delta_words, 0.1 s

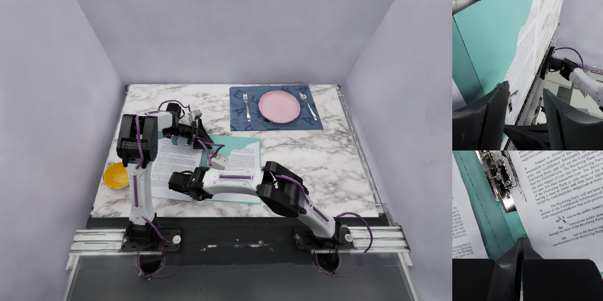R -74 832 321, 13 77 62, 89 18 -41, 0. L -69 797 485, 93 36 -4, 36 -93 1, 40. Camera 852, 0 87 49, 100 0 0

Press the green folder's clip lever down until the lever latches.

R right 1 down 13 near 5 tipnear 2 tipright 1 L right 4 down 1 near 3 tipright 1 open 1
